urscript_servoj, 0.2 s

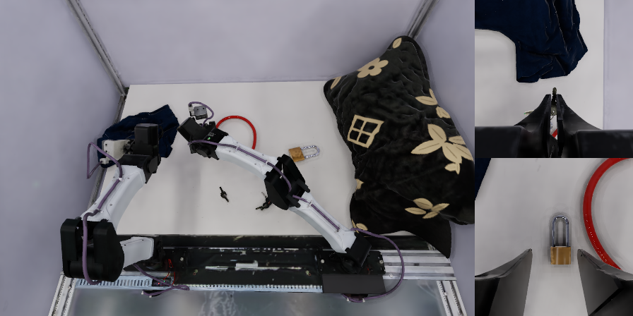R joints 55 153 143 -40 29 31, 418 177 70, 72 18 -67, 23 -97 -2, 54. L joints -4 70 45 -20 -36 -87, 347 351 168, 62 54 -57, 72 -9 69, 6. Camera -163 2 965, 50 5 -87, 2 -100 -4
servoj([0.9566, 2.6715, 2.4932, -0.6904, 0.5093, 0.5490]) # right
rq_move(98) # right
servoj([-0.0774, 1.2175, 0.7920, -0.3517, -0.6312, -1.5140]) # left
rq_move(239) # left

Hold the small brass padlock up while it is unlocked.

servoj([0.9530, 2.7184, 2.4294, -0.6135, 0.5041, 0.5323]) # right
rq_move(95) # right
rq_move(255) # left
